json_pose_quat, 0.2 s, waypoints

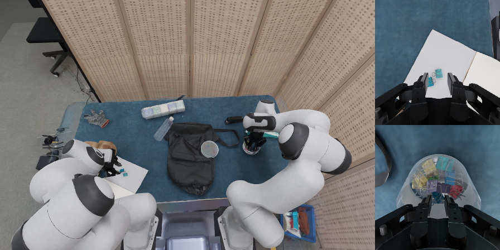R 399 -401 38, -41 5 -91, -10 -99 -1, 24. L 248 382 115, 2 -34 -94, -100 -5 0, 34. Camera -96 2 1160, 51 0 -86, 0 -100 0
{"right": {"position": [0.399, -0.401, 0.038], "rotation": [0.016, -0.976, 0.050, 0.210], "gripper": 0.024}, "left": {"position": [0.248, 0.382, 0.115], "rotation": [0.119, 0.713, -0.679, 0.127], "gripper": 0.034}}

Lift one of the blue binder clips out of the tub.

{"right": {"position": [0.399, -0.399, 0.034], "rotation": [0.017, -0.976, 0.049, 0.210]}}
